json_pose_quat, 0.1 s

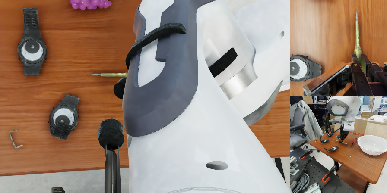R 569 7 22, 0 31 -95, 100 1 0, 12. Camera 445 198 719, 11 -27 -96, -3 -96 27
{"arm": {"position": [0.569, 0.007, 0.022], "rotation": [0.112, -0.696, -0.701, -0.110], "gripper": 0.012}}

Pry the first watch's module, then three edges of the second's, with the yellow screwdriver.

{"arm": {"position": [0.569, 0.007, 0.019], "rotation": [0.112, -0.697, -0.700, -0.108], "gripper": 0.004}}
